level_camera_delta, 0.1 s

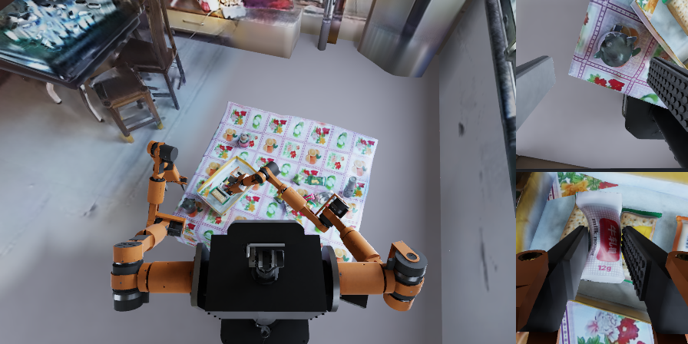R -176 1324 660, -50 82 27, 48 0 88, 28. L -402 1208 599, -1 100 -2, 100 1 0, 72. Camera 1418, -2 87 49, 100 2 0

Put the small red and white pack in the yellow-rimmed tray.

R500515499501501500497
